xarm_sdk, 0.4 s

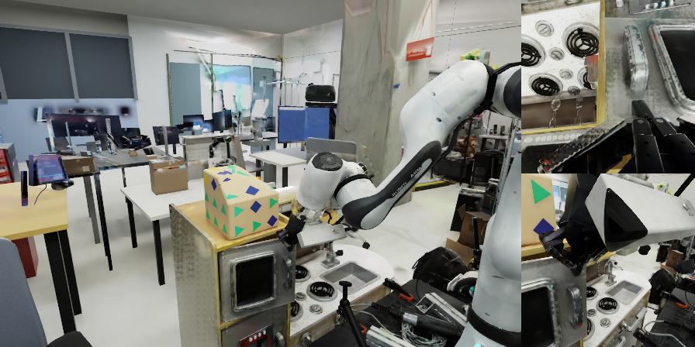R 442 291 402, 47 -7 -88, 14 99 0, 1. Camera -202 808 853, 81 -52 -26, -54 -84 0
arm.set_servo_cartesian([441.7, 290.5, 402.2, -179.7, 28.1, 172.2])
arm.set_gripper_position(12)

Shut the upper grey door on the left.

arm.set_servo_cartesian([470.0, 287.3, 398.7, -179.7, 29.6, 178.3])
arm.set_gripper_position(19)
